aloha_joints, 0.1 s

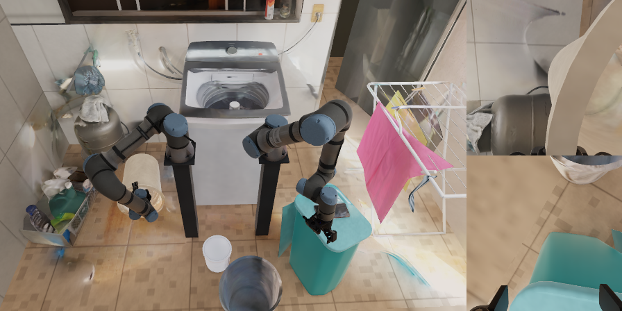R joints -226 -135 -133 5 88 101, -425 -464 664, -12 -7 -99, 84 53 -14, 87. L joints 37 -200 -92 -42 28 -114, 184 619 351, 96 19 -21, -21 -4 -98, 7. Camera -1206 22 2107, 68 -3 -73, -3 -100 1
[0.644, -3.489, -1.607, -0.728, 0.497, -1.986, 0.08, -3.945, -2.350, -2.316, 0.095, 1.538, 1.771, 1.00]

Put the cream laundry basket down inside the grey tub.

[0.666, -3.213, -1.915, -0.480, 0.691, -2.130, 0.00, -3.945, -2.350, -2.316, 0.095, 1.538, 1.771, 1.00]
